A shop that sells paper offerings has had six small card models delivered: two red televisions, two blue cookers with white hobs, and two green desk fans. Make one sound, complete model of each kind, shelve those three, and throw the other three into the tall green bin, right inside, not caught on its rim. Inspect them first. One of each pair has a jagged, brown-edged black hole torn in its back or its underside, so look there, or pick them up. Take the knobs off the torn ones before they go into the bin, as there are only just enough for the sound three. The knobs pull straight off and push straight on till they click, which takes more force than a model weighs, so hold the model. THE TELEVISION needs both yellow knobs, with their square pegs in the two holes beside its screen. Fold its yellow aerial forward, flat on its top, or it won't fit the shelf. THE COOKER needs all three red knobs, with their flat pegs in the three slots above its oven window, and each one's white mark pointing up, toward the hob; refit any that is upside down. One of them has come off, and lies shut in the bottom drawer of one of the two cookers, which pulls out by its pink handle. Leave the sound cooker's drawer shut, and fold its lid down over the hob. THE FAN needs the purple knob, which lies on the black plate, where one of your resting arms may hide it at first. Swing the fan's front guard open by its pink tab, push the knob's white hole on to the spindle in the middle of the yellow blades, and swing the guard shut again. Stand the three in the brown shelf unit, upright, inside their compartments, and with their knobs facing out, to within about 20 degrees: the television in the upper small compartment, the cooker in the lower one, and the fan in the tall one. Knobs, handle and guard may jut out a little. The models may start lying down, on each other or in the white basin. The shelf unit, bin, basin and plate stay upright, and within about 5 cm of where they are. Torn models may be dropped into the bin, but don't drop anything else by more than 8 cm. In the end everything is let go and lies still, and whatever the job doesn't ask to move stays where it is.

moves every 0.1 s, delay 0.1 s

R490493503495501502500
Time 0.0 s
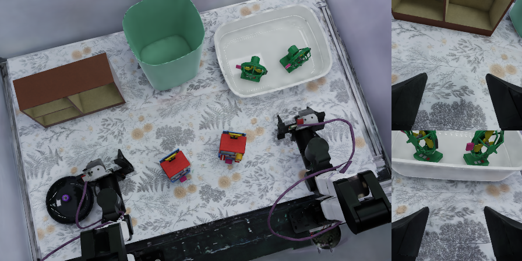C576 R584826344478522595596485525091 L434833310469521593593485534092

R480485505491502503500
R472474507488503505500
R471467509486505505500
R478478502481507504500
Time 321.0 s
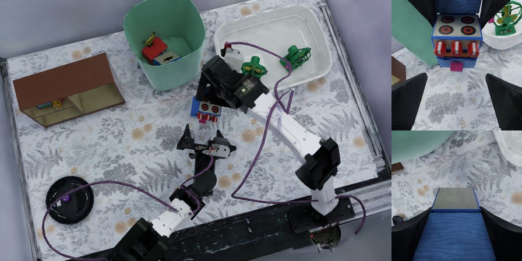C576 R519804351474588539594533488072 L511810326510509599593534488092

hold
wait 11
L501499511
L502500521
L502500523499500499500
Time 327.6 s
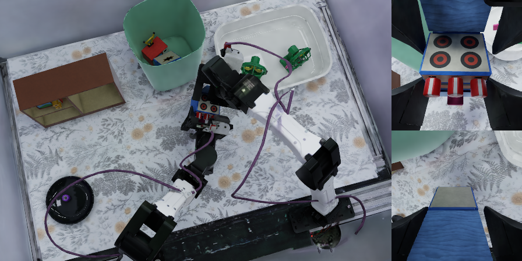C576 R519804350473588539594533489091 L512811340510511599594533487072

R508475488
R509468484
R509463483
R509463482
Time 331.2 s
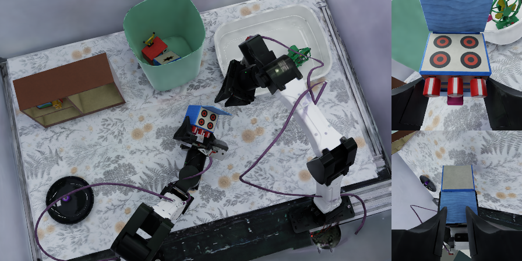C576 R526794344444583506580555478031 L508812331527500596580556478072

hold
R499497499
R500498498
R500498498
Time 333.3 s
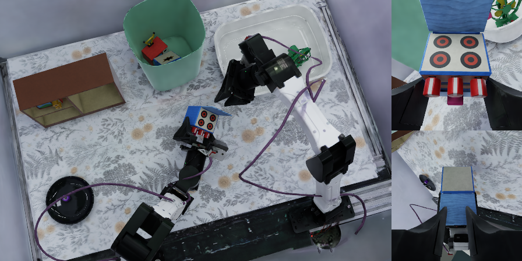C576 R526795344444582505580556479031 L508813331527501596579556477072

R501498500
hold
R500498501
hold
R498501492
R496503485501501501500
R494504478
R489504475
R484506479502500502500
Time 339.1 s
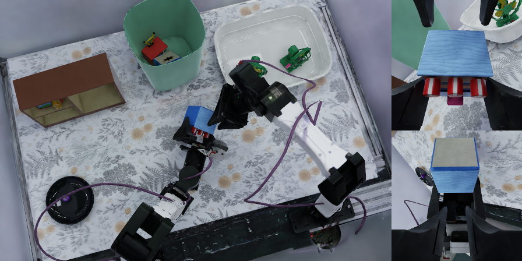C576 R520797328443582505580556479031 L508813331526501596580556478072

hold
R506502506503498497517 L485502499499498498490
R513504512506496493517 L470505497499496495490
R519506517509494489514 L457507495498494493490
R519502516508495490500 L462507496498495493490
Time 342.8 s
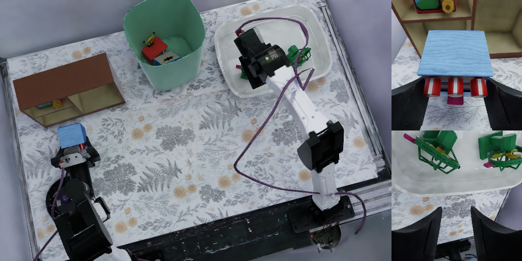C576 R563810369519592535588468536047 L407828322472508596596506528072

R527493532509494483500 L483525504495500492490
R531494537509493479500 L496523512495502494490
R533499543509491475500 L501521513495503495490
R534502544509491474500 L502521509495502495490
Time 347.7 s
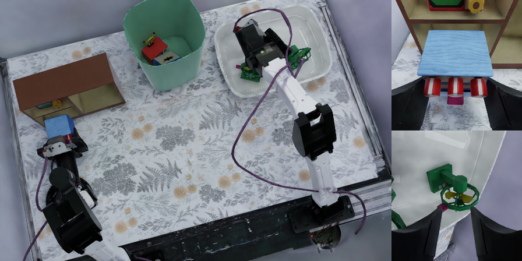C576 R579820390548572550558431544047 L400832330473510596596501527072

L500509498496500498490
L500508498497500498490
L499505499
hold
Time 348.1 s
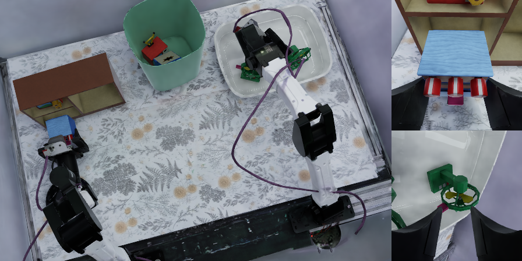C576 R579820390547572550558431544047 L401834330473514595596500527072

hold
hold
hold
hold
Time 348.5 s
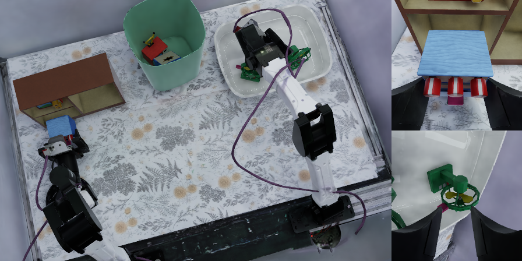C576 R579820390547572550558431544047 L401835330473514595596500527072

L499498503
L498498506
L497498508
L497499509500499501490
L498501507
L498501507
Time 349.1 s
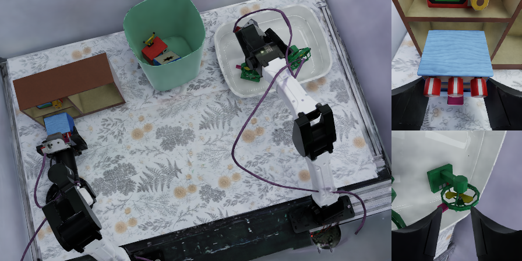C576 R579820390547572550558431544047 L399834332473513595596501528072

L497501507
L495501507
L496501508
L497502506
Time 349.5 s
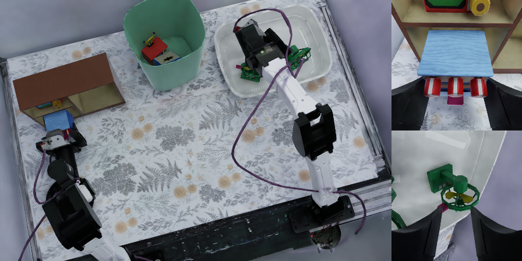C576 R579820390547572550558431544047 L399834335473513595596501528072

L498502507
L497501507
L496501508
L496501508
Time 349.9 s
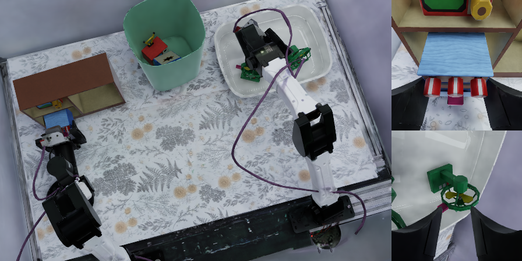C576 R579820390547572550558431544047 L398834337473513595596501528072

L497501506
L497502506
L497501507
L497501508
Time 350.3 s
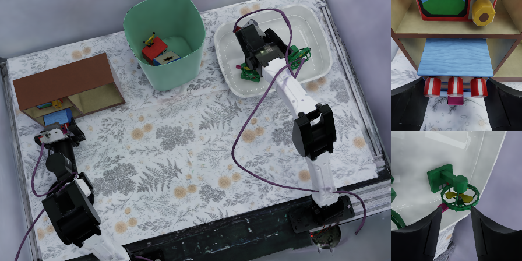C576 R579820390547572550558431544047 L397834339473513595596501528072

L497501509
L498501506
L497501507
L497501507
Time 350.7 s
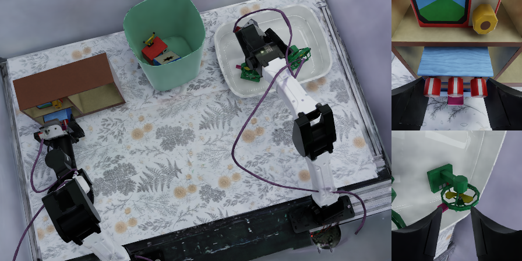C576 R579820390547572550558431544047 L397834342473513595596501527072

L496501508
L496501509
L497501506
L497500507
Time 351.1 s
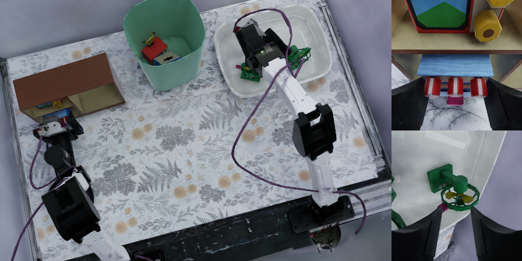C576 R579820390547572550558431544047 L396834345473513595596501528072

L497500507
L497500508
L497501509
L497501507
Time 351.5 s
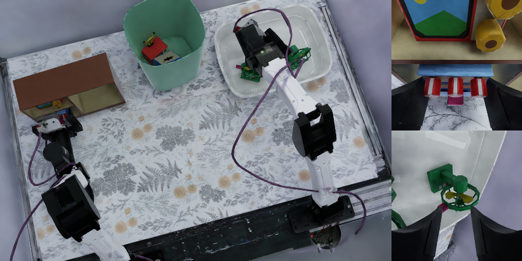C576 R579820390547572550558431544047 L395834347473513595596501528072

L497502507
L497502507
L497502508
L497503508
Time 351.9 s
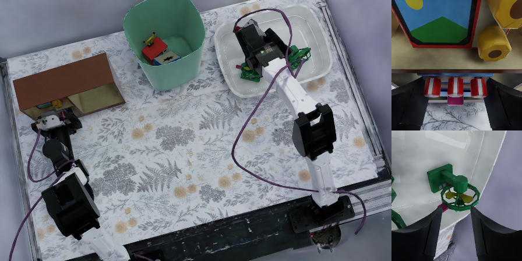C576 R579820390547572550558431544047 L394834350472513595596501528072

L497503508
L497502505
L498501503
hold
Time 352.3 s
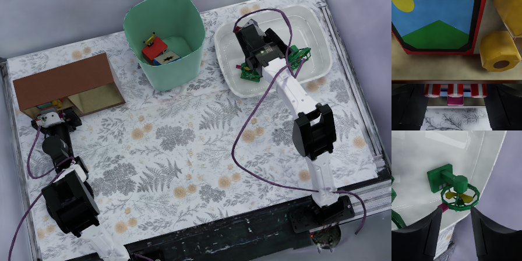C576 R579820390547572550558431544047 L394835352473514595596501528072

hold
hold
L499498500
hold
hold
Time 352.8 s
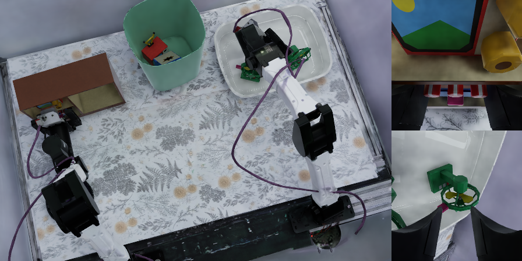C576 R579820390547572550558431544047 L394835352472514595596501528072

hold
R501499503 L500500500
R503499505500501500500 L500501500
R504498507500502499500 L500502500
R505498508 L500503500
R505499507 L500504500
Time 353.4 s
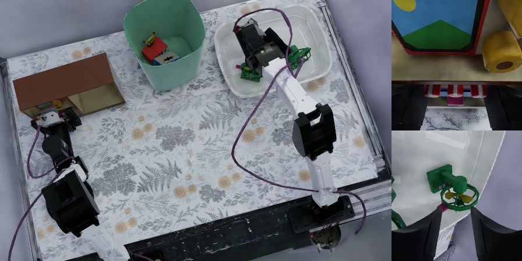C576 R578819391547572551559431543047 L393836352472514595596501528072

R507504503498502498500 L500504501
R507507502497502498500 L500502501501500500515
R507507502497502498500 L500502500501500500515
R506506501498501498500 L501502500501500500514
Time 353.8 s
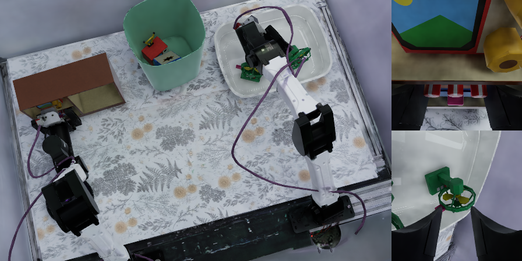C576 R579819392547572551559431542047 L393836352472514595596501528084

R505503500 L500503499
R502499499 L499503498
R500498499 L499504498
R500498499 L499504498
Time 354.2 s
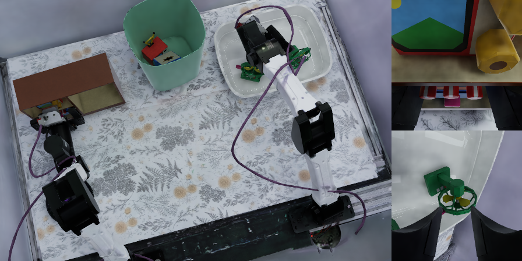C576 R580820392548572550559431542047 L394836353472513595596501528086

R500498499 L499503498
L499502498
L499502498
L499502498
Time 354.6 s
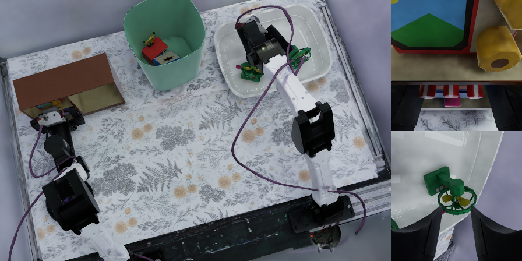C576 R580820392549572550559431542047 L394836353472513595596501528086

L499502498
L499502498
L500502498
L500502498
L499502498
R499498500 L500502498
R499498500 L500502498
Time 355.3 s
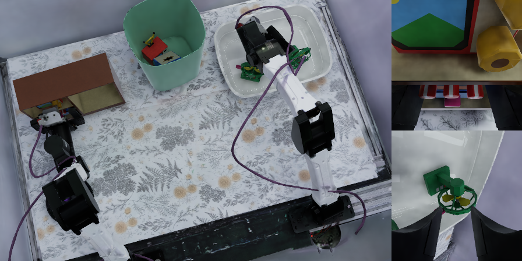C576 R580820392549572549559431543047 L394836352472513595596501528086

R499498500 L501502499
R499498501 L501502499
R499496501
R499496502
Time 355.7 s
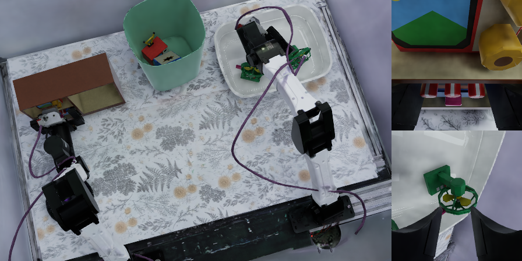C576 R580821392549572549558431543047 L394837352472513595596501528086

R499496502
R499496502
R499496502
R499496502
R499496502
R499496501
R499496501
R499496501
R499497501
R499497501
R499498501
R502503504
R505507507
R509513511 L501498497
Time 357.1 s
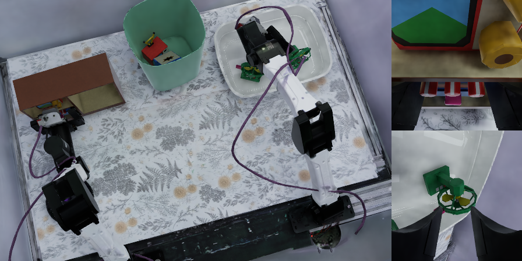C576 R580820392549572550558431542047 L394837352472513595596501528086

R513519514 L502496493
R518526516 L504495488
R520532516497501500500 L504491486
R518537513495501499500 L504484483503500502500
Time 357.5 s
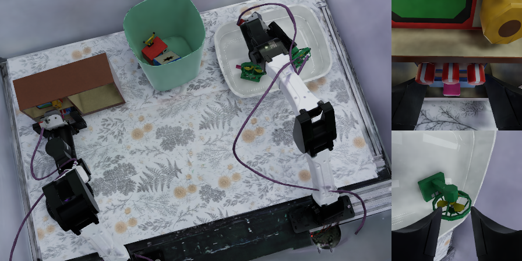C576 R582819396548570553559429539047 L395840349472516595596500528086

R514542511494500499500 L505482478503500502500
R509545507492499499500 L507481473503500502500
R507544506492499499500 L508480471503501502500
R506540503492499500500 L509479471503501502500
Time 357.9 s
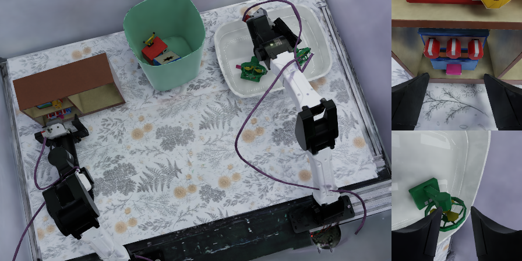C576 R586821400549569554559429538047 L397841340470518594595500530086

R506537502493500500500 L509475474504502503500
R505535501493500500500 L506469472503503503460
R505534500493500500500 L504466469501504503460
R504534499493500500500 L502466464498505502469
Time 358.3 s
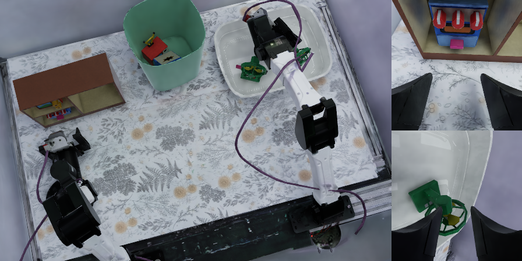C576 R586821400549569554559429538047 L399840330470520593595499531061

R504534499493500500500 L503472460495505502500
R504532498493500499500 L506484471494506501500
R504525497494500499460 L509494469491506499500
R502514497496500499460 L511499466489507498500
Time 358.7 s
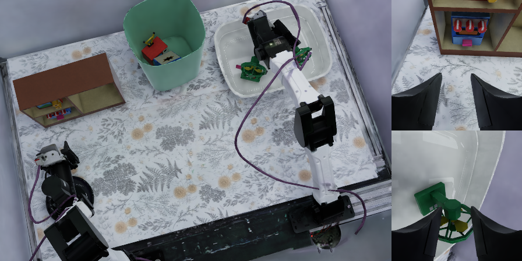C576 R587828401549571551559430541042 L397830319469520593595501531045

R500502498499500500463 L511501467490506498500
R499502497499500501470 L510496463491506499500
R500502497499500501470 L511498463490507498500
R499502497499500501470 L513503468490507497500
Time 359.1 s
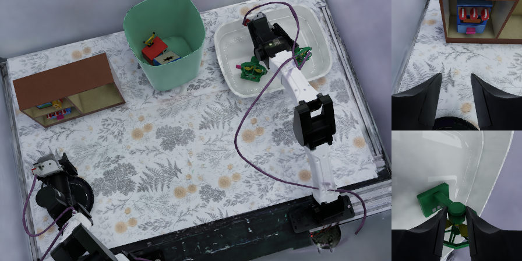C576 R588830401549571550558430542030 L397828307471528591595503530045

R500502497 L513503465490506497500
R499502497 L516506463490507497500
R500502497 L516509469491506496500
R500502497 L516509466491506496500
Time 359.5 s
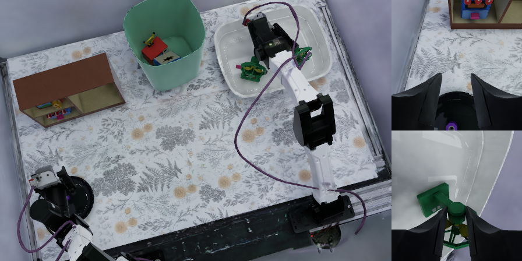C576 R588830401549571550558430542030 L397827296470534589595504530045

R499502497 L519510465491507496500
R499502497 L518511471492507496500
R500497497 L519513469492507496500
R500492497 L521516471492508495500
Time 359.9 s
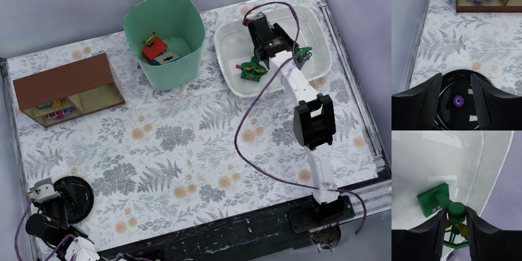C576 R588830401549571550558430542030 L398828287471539587595505530045

R500482496 L521521467492507495500
R500473494 L521521469493507495500
R501472494 L520516480495508496500
R501466494 L520515487496508496500
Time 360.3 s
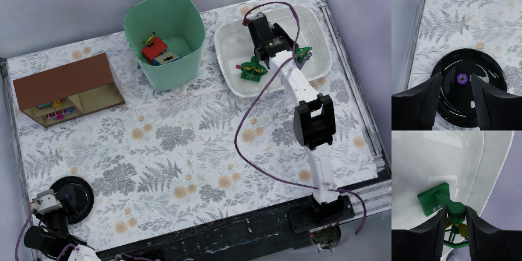C576 R587829400548572549558431543030 L399832277472546584595505530045

R502462495 L518512490498507497500
R502458496 L517511491498506497500
R502457498504501500490 L515509492499506498500
R502460499505501500490 L513506495500506498500
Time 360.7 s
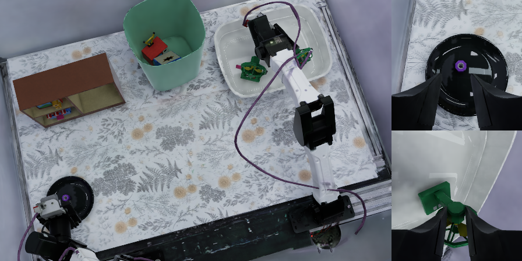C576 R587828399548574546558433547028 L401836273474550583596504528045

R502462500506501500490 L513506495500506498500
R502465501506501500490 L513507496500505498500
R501464501507501500490 L514508496500505497500
R501464502507501500490 L515509496500505497500
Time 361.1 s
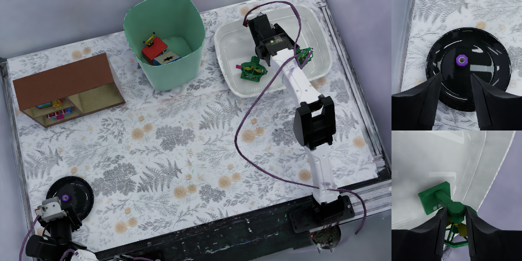C576 R587827398548575546558434547028 L402838271474551582596505527045

R501464502507501500490 L513507497500505497500
R501465502507501500490 L512505499501505497500
R501470502507501500490 L512503501501505497500
R502480501505501500490 L512503501501505496500
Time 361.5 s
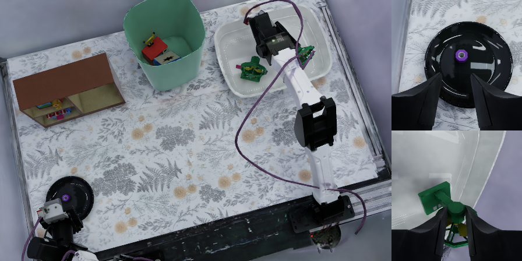C576 R587820398547573549559433545028 L402839270474551582596506527045

R502493501 L512503502501505496500
R501505501 L512503502501505496500
R501511500 L510502502501504496500
R500512500 L507501501501503497500
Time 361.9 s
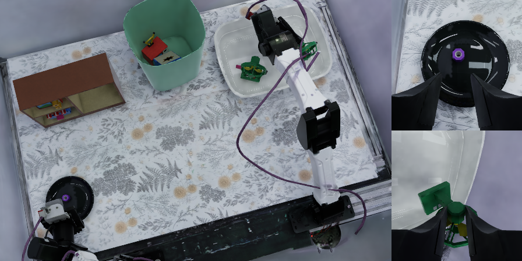C576 R588815399547572551559431542028 L404840270476552582597505525045

R500512500 L504500501
R500512500
R500512500
R500511500 L498499500
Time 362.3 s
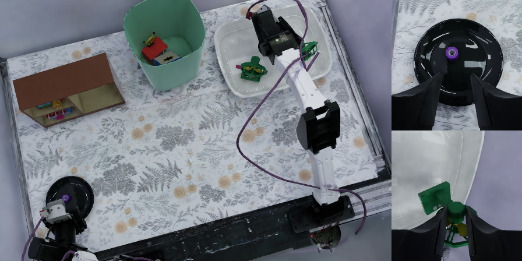C576 R588815399548571551559431541028 L406840270480552583597502523045

R500511500 L497498500
R500509500 L497498500
R500505500 L497498500
L497498500
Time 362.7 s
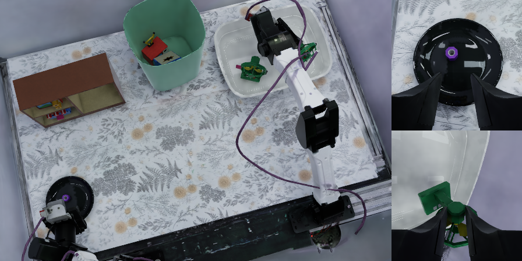C576 R588818399548572550559431543028 L406840270480552583597502522045

L498498500
L498498501
L498498501
L498498501
L498498501
L498498501
L498498501
L498498501
L498499500
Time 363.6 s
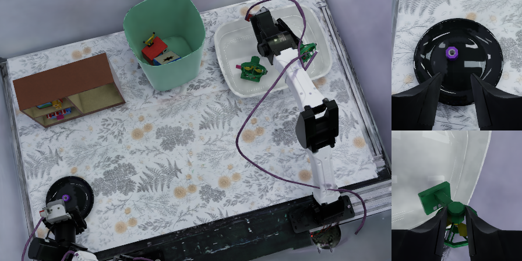C576 R588818399548572550559431543028 L406840270480552583597502523045

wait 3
R500491498 L496500504500498501500
R501484496 L494500508500496501500
R501476494 L491501512500494501500
R502469492 L491503513500493500500
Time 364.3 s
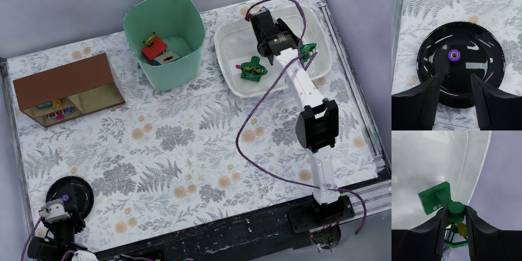C576 R588818398548572549559431543028 L404839271478551583597503523045

R499465492501499506490 L490508514500493500500
R496464494503498512490 L489511515500494500500
R492463493504497520490 L491512513500495500500
R488458493505495526490 L492510511500496501500
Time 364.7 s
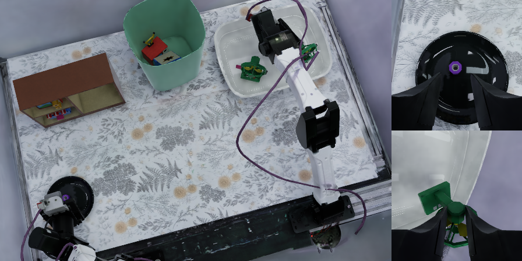C576 R588816397546575548561434544028 L403842276477551583597502526045

R484457492506494529490 L492504507500496502500
R481461490505493530490 L494502506500497502500
R477468490504492531490 L496502503
R473473492504492532490 L496502502
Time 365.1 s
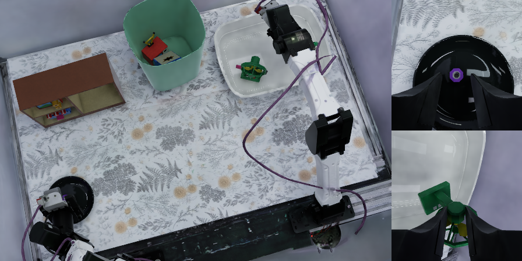C576 R586806395524581553575450543028 L401843279475551582596502527045

R472473494504492532490 L497502501
R470470495505491533490 L498502501
R469466495507491533490 L498501501
R468464494507491534490 L498501501
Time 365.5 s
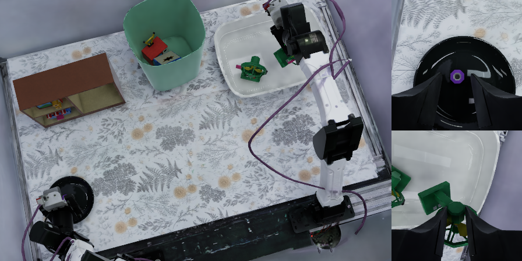C576 R582803394503584554583468546028 L401843279475551582596503528045

R468461494508491534490 L499502500499499500460
R467458496508490534490 L499501500500499500460
R467459495508490534490 L500501500500499500468
R466458495508490534490 L500500500500500500482
